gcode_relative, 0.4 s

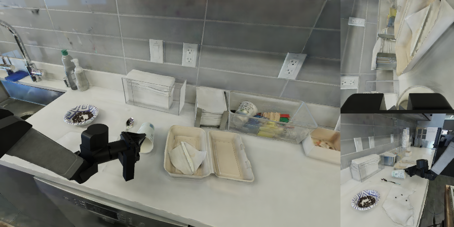R 472 -132 83, 76 -61 -22, -26 3 -96, 6. Camera 53 -374 564, 75 24 -62, 32 -95 2

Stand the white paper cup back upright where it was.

G91 G1 X0.0 Y-0.9 Z7.5 A0.0 B0.0 C0.0 S5.2
